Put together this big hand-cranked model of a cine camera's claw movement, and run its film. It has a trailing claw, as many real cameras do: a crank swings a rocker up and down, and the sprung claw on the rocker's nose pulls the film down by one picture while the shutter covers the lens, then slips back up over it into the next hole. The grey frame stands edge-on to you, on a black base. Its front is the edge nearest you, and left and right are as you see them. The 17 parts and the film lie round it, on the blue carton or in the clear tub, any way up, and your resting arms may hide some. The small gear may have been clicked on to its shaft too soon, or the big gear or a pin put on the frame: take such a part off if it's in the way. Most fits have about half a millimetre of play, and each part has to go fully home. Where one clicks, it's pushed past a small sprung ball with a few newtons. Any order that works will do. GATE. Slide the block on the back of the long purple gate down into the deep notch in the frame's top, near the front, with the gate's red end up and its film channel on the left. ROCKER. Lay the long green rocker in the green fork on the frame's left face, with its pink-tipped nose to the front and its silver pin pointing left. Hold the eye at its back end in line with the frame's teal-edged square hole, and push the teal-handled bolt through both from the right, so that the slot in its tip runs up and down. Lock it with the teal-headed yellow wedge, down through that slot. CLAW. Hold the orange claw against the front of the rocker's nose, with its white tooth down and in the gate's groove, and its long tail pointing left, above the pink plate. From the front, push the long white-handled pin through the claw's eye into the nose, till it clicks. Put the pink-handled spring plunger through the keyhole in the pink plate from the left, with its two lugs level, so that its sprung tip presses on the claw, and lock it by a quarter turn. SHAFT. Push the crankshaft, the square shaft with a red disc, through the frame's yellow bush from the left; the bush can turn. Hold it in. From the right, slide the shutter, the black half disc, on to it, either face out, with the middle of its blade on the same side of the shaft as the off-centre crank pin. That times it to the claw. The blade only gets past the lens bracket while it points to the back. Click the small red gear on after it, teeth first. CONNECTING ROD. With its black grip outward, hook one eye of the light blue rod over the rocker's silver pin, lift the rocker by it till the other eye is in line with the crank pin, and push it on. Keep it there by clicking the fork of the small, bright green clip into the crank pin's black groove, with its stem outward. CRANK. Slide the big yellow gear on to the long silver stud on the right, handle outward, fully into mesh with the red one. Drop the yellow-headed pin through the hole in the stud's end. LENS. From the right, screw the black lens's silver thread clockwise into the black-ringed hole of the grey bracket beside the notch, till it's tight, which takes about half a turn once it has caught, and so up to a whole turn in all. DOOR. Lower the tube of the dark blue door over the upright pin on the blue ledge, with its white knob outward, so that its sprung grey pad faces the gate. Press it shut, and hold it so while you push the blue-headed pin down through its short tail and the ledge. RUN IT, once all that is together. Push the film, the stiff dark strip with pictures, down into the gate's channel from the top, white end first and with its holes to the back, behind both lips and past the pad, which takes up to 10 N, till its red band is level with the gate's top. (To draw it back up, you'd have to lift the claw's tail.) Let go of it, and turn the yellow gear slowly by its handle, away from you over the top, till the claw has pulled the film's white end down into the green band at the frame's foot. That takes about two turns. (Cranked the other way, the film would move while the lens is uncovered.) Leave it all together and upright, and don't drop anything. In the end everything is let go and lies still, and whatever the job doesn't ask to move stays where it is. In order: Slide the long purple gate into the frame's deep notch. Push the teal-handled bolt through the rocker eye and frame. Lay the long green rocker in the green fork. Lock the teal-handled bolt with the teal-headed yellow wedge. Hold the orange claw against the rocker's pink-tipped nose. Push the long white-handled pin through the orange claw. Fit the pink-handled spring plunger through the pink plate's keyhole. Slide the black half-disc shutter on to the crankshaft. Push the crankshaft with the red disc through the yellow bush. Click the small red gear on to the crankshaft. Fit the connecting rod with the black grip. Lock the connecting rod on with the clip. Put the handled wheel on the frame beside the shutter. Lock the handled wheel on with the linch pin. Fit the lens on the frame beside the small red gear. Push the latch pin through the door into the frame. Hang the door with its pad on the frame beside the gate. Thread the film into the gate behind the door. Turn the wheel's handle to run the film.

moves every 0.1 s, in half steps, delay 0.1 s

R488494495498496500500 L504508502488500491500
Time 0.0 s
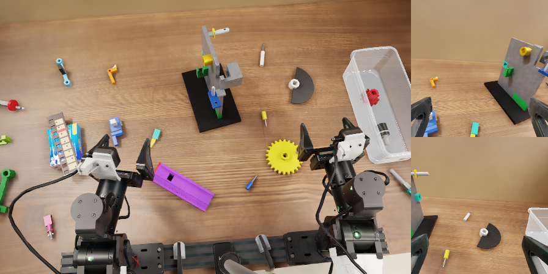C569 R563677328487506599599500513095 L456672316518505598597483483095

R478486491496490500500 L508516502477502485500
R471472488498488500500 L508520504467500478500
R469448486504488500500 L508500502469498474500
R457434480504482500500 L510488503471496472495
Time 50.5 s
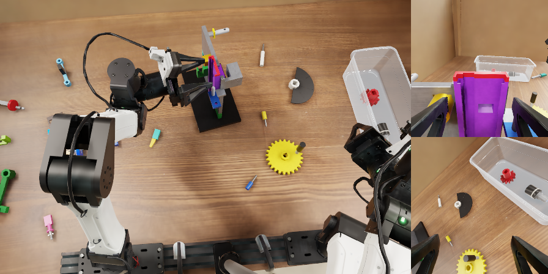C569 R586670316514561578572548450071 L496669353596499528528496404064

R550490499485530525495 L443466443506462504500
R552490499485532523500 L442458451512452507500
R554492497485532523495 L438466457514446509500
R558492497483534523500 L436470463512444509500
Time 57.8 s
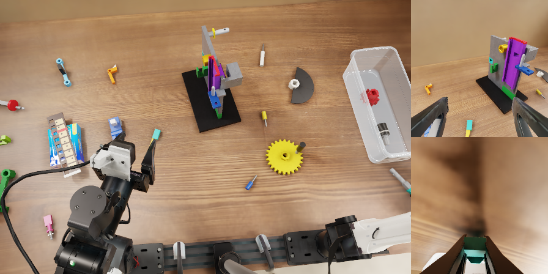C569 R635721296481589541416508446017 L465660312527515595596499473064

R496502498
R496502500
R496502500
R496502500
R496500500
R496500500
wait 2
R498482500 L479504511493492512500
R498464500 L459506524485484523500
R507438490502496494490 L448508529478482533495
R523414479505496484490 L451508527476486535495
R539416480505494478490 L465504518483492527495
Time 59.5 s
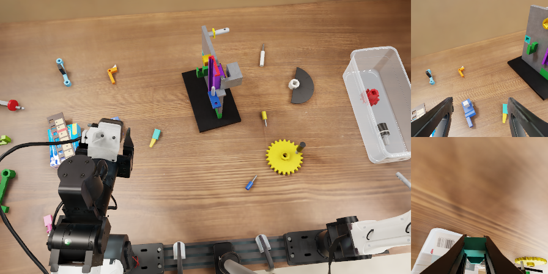C569 R633706288480589542420510441017 L450663319502538592598519490054

R541410442512470459490 L453508518477494523500
R539414444512470459490 L455508518477496523500
R537412444512468459490 L453508516475496521500
R535410442514468459490 L447512515473496519500
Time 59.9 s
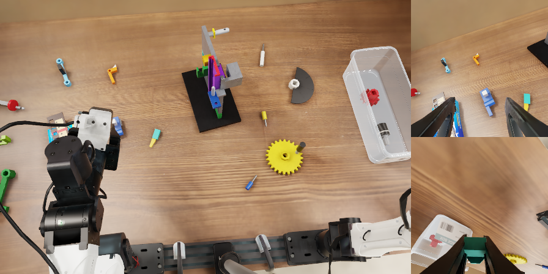C569 R635696278485588544429522432017 L441665322491550586596528494050

R535412444514468459490 L447510515475498519500
R535410448514466457490 L439514513471498517495
R535408450512464455490 L433518511469498516495
R532420460512468459490 L443514509473500513495
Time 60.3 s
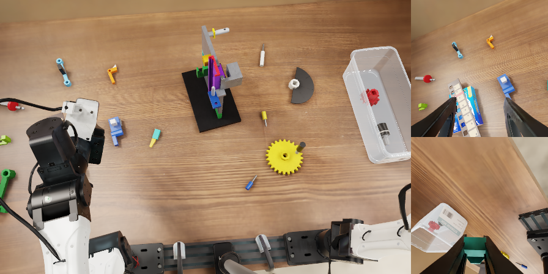C569 R637684269491588547443534425017 L429669324481562576594535495045

R529430483510468460490 L442516505473502511495
R526436507510468464490 L436520503472502509495
R523438517508470466490 L434518503472502509500
R520438533508472466490 L434522499472504507495
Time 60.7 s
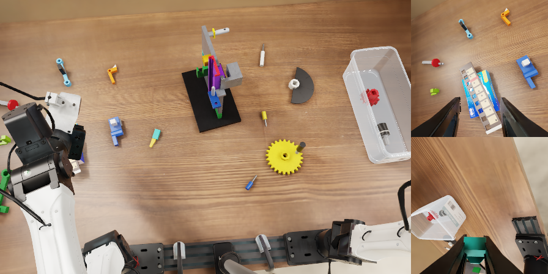C569 R639676267495587549460543419017 L417674325476574563593537492040

R515436551506472464490 L432526494472504503495
R511432563506472464490 L428528492472504503500
R507424564506476462490 L431530488472506499500
R505424564508476460490 L433532484474506497500
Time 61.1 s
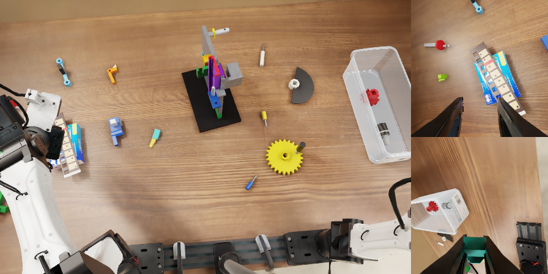C569 R638672276497587549478547415017 L404679323474583549593536489035

R499426566508478462490 L433532482474506497500
R497426566510476462490 L435534479476508493495
R490426568510476464490 L435536475476508491495
R491426566512476467490 L437538473478506491495
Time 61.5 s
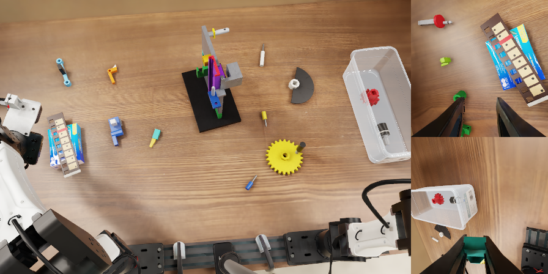C569 R636665286500586550496550414017 L391685318476590536594530486031

R487424563512476465490 L441538471481508489495
R483424563514478465490 L444540467483508487495
R477424563516478465490 L444542463485508485500
R471424561516476467490 L448544461485508483500
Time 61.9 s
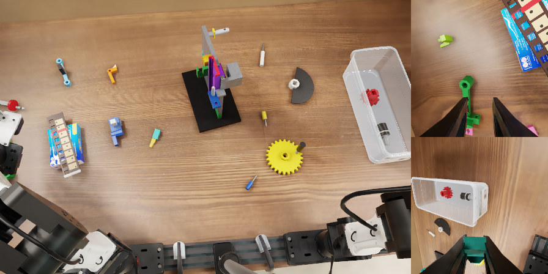C569 R632659295505585553515552416017 L380692311482595526596523484025

R465426558518476471490 L452546459487508483500
R465426558518476471490 L452546459489508483500
R461422558520476469490 L456546456491508482500
R453418556522474469490 L458548454491508480500
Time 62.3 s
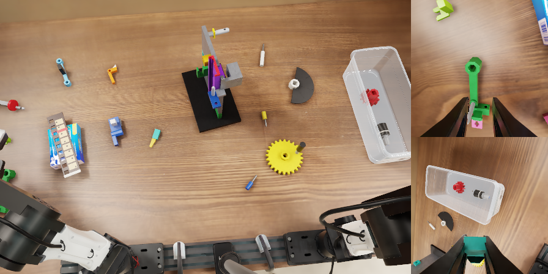C569 R626653304506582557532553421017 L371699303489598519597514483025

R453422550521478473490 L466544458493508480500
R449420547523476473490 L472544458495506482500
R443420547523474473490 L474544459497506482500
R446424541523476475490 L480538463499506482500
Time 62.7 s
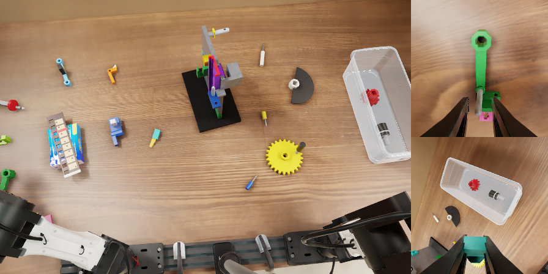C569 R617646311505577563548553430017 L364705294498599514598505483025

R440422537525476475490 L491526482501506486500
R434420535525474475490 L502514498502506492500
R438424531525476477490 L508506508502506494500
R435424525525476477490 L508506508502504494500
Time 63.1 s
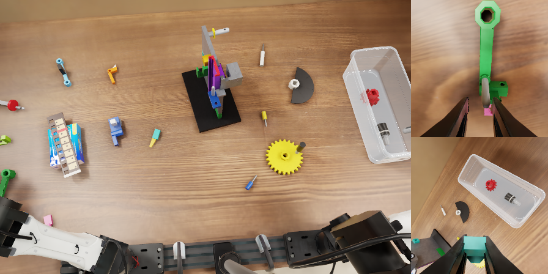C569 R607640316504572569563552442017 L362708291501599513598501482025

R429424522527474479490 L508506508502504494500
R433428519525476481490 L508506508502504494500
R427426512527476481490 L508506508502502494500
R421424510529474481490 L506504506
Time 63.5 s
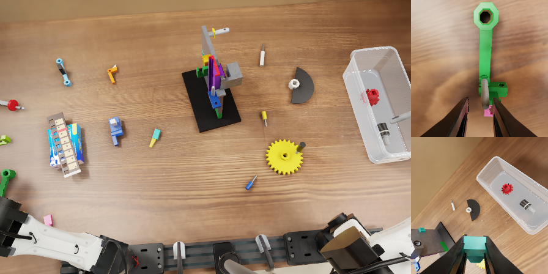C569 R598634319500566575574551456017 L362708291503599514598500481025

R428428506527476485490 L502502502
R424430498527474485490
R420430496529472485490
R426434494527474487490
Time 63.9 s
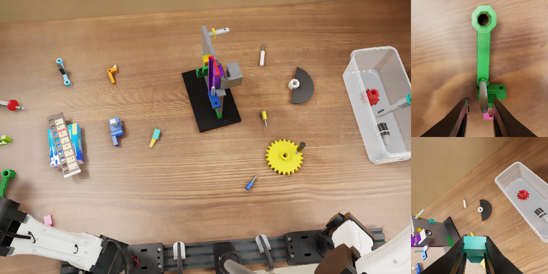C569 R586628320493559580583548471017 L363709291504599514598499481025

R423432486529472487490
R419432480529470487490
R427436482529474489490
R421440476531472486490
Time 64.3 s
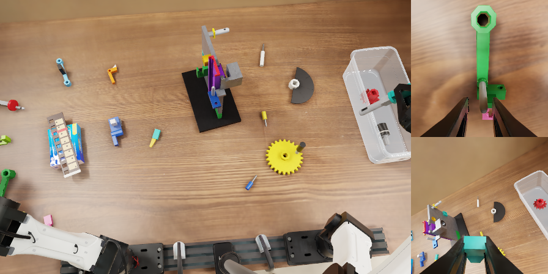C569 R575622318485551585589545489017 L363709291504599514598499481025

R416446468533468486490
R431460470524476491490
R441500479522478493490
R444532489522480491490
